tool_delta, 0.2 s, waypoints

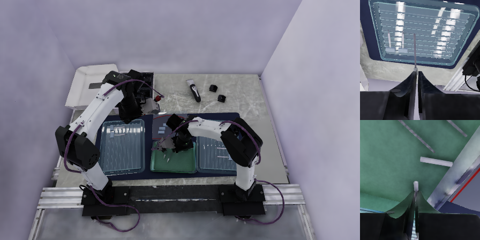R 49 940 397, -18 98 -7, -33 1 94, 4. L -205 750 446, 8 100 2, 21 1 -98, 4. Camera 965, 2 86 52, 100 -3 0

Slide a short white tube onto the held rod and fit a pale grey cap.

R534545436457526474496 L563541564506506430496
